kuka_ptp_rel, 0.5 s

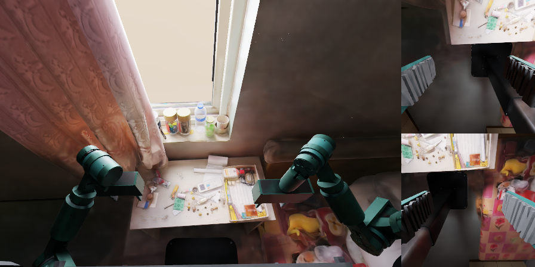R joints -87 83 68 -127 10 126 43, 248 -242 444, -1 0 -100, 0 -100 0, 80. L joints 73 106 -67 -105 8 126 -37, 279 261 443, -1 1 -100, 1 -100 -1, 80. Torso joints 273. Base. Head 0 54. Camera 61 -2 1134, 58 0 -81, -1 -100 -1

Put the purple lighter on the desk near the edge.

SET_base({forward 24.3, left 0.0, turn_left -0.01})
